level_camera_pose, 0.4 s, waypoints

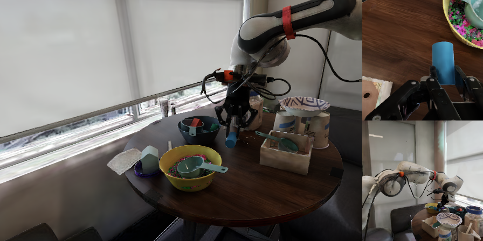R 139 308 600, -22 84 -50, -92 -1 39, 29. Camera 401, -3 38 93, 100 7 0
R535577400478584450408499539029

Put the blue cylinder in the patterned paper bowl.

R560554410485586452408505538019
